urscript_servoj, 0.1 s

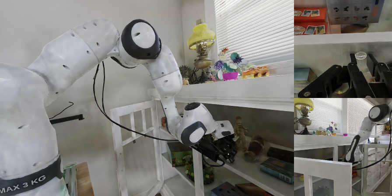R joints -10 54 0 -107 8 196 -4, 714 -144 -374, 54 -14 -83, 23 97 -1, 25. Camera 108 -422 -7, 52 85 -7, 85 -53 -9
servoj([-0.1665, 0.9369, 0.0007, -1.8726, 0.1414, 3.4213, -0.0761])
rq_move(183)

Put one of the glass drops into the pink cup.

servoj([-0.1837, 0.9554, 0.0163, -1.8555, 0.1337, 3.4356, -0.0779])
rq_move(254)
